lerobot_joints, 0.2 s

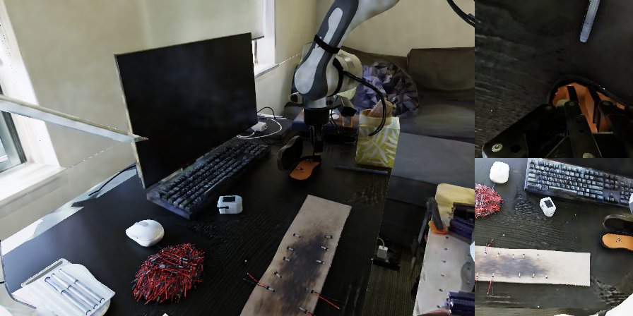R joints -33 32 1 -122 -4 152 -54, 467 -298 36, -6 0 -100, -45 89 2, 15. Camera 158 611 497, 50 -75 -44, -84 -54 -5
{"j1.pos": -33.1, "j2.pos": 32.2, "j3.pos": 1.0, "j4.pos": -122.1, "j5.pos": -4.0, "j6.pos": 152.1, "j7.pos": -54.0, "grip.pos": 17}

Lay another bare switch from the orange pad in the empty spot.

{"j1.pos": -33.7, "j2.pos": 33.9, "j3.pos": 1.6, "j4.pos": -120.7, "j5.pos": -4.7, "j6.pos": 153.2, "j7.pos": -53.0, "grip.pos": 17}
